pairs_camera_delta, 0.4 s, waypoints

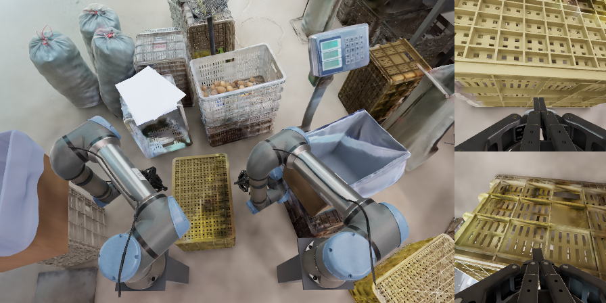R 54 186 1535, -61 27 74, 8 95 -29, 0. L -364 217 1529, 64 44 63, 7 79 -61, 2. Camera 1733, -2 -47 -88

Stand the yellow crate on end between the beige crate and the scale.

R: position x=-1 y=+20 z=+55 rotation rx=+1.5 ry=-0.4 rz=+0.2 grip=-1 | L: position x=+3 y=+19 z=+55 rotation rx=+3.6 ry=-0.4 rz=+0.1 grip=-1
